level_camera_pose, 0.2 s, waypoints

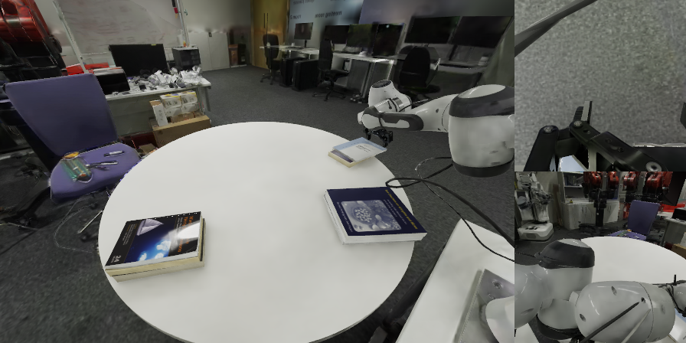R 612 546 961, 32 93 19, 51 0 -86, 87. Camera 562, -2 60 80, 100 3 0
R653637490532593519551500414087

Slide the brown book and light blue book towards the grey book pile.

R653636490533593519551500414088
